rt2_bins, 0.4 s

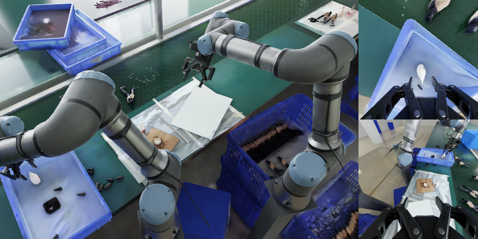R 495 24 267, -47 53 -71, 74 67 0, 80. L 321 769 83, -14 -23 -96, 84 -55 1, 58. Camera -396 299 1096, 64 -16 -76, -24 -97 0

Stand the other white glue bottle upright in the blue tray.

0 128 128 128 128 128 128 21 128 129 145 129 128 128 81
